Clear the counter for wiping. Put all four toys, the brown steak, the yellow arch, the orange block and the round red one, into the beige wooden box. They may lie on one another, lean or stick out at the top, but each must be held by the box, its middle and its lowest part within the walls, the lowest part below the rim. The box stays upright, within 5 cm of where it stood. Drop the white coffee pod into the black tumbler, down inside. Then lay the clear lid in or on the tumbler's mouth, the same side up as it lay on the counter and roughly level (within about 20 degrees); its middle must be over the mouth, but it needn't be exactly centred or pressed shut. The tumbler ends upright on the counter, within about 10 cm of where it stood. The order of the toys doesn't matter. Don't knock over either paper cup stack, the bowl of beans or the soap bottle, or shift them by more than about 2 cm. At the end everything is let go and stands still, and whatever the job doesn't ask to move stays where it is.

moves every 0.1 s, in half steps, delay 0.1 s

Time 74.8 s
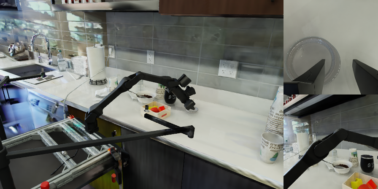C522 R585647546568573509513501401033

R516524501
R514524502
R511518502
R506506501
hold
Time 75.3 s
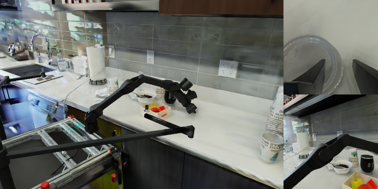C522 R588653546567573509512501401033

R500500503498500501495
R500500500498500501495
R502498499500500500492
R500498500500500500492
R500502500500500500492
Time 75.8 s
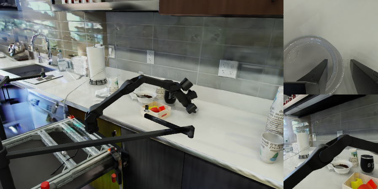C522 R588653546567573509513501401021

R499502498500500500494
R500500503500500500493
R500498500500500500495
R502498499500500500495
R500500500500500500495
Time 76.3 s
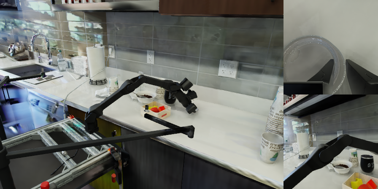C522 R588653546567573509513501401013

R501498502500500500506
R499488498
R495476494
R493474493
R494468495
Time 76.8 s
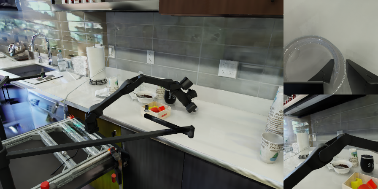C522 R588650545567574509512501401012

R495472494
R496480495
R496480498500500497500
R494478499
R493470500499500496500
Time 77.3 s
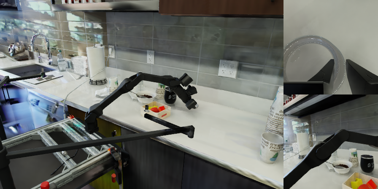C522 R587644544568573509512501401012

R494468499501500494500
R494470499501500494500
R493472497501500494500
R492472499
R493474500502500496500
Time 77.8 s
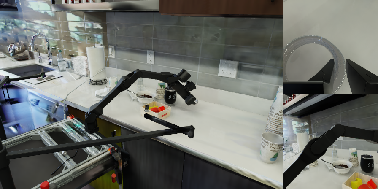C522 R586636544571570510513501401012

R496484498
R494484499500500497500
R494476499499500496500
R494470499
R494470499502500496500
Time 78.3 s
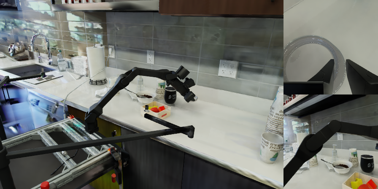C522 R584631544573567510513501401012

R493472500501500494500
R492472499
R494472499499500496500
R494470499501500494500
R494482499
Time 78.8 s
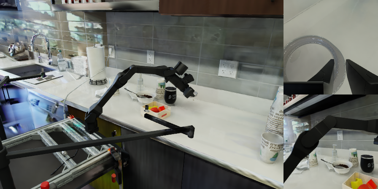C522 R583623544576564510513501401012

R497494500
hold
hold
hold
R475500548499486506500
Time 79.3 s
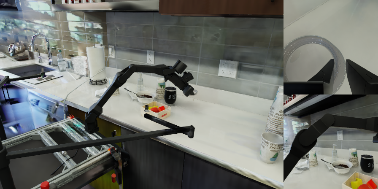C522 R583621543577563511513501401012

R413498649495458516500
R352492718490434524500
R358488686491440519500
R428496582497472510500
R487502509
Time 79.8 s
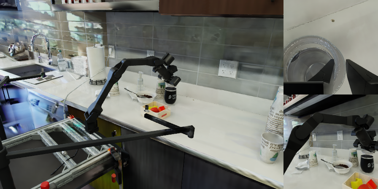C522 R558619579560573534548501413012

R502502496
hold
hold
hold
hold
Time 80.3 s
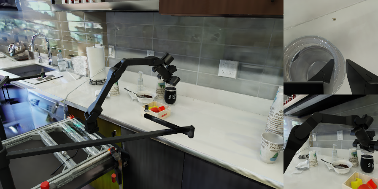C522 R558619578559573533548501412012

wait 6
R502504499
R502508499
R500510500
R500508500
R500508500
R500508500
R500510500
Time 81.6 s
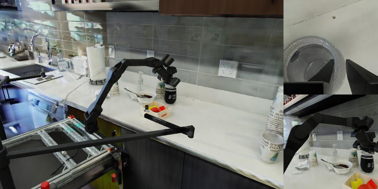C522 R558622578559573533548501412012

R500508500
R500508500
R501508502
R501508502
R500508500
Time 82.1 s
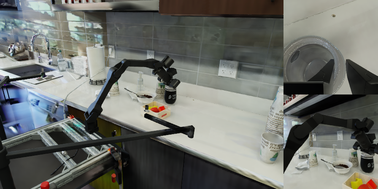C522 R558624578559573533548501412012

R500506500
hold
hold
hold
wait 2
R498502501500500500514
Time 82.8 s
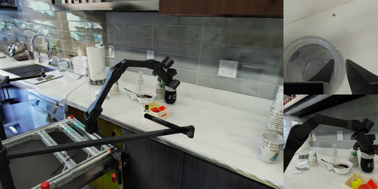C522 R558625578559573533548501412012

R500502500500500500512
R500500500500500500507
hold
hold
hold
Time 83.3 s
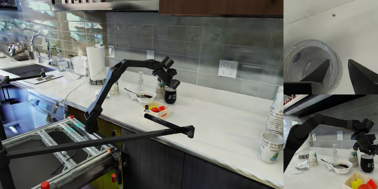C522 R558625578560573533548501412022

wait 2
R497488500
R494476499
R493470497
R495470496
R495470496
R496482498
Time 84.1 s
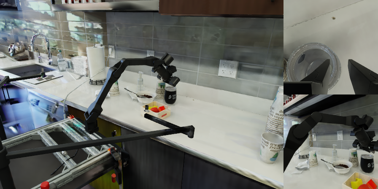C522 R557619578560573533548501412022

R493482497500500500540
R490476497499500498540
R489470495500500497540
R491470494500500497527
R490472497502500499515
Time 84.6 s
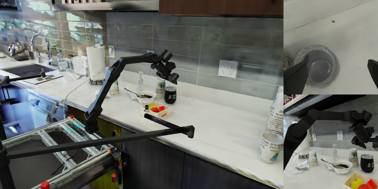C522 R556613577560573533548500412077

R489472495
R493480497
R495480496
R492474496
R490472497500500497500
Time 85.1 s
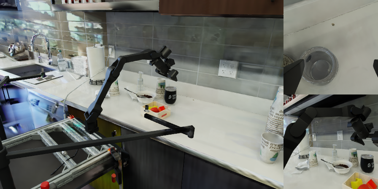C522 R554607576561572533548500412085

R490472497
R489472495
R489470495
R493484497
R497492500
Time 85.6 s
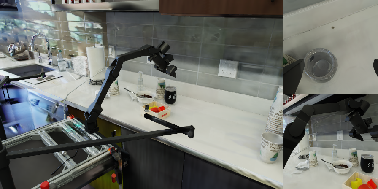C522 R552600575562571534548500412085

hold
hold
hold
hold
hold
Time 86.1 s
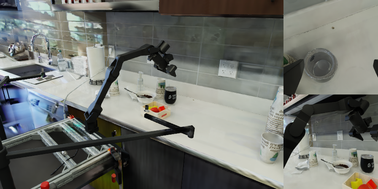C522 R551600575562571534548500412085

hold
hold
hold
hold
hold
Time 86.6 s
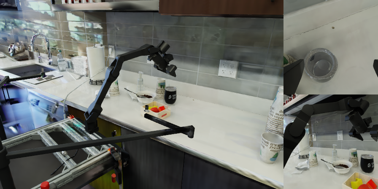C522 R551600575562571534548500412085

hold
hold
hold
hold
hold
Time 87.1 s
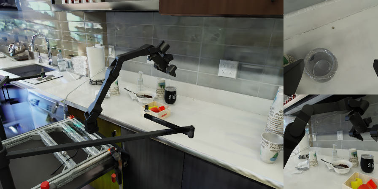C522 R551600575562571534548500412085

done
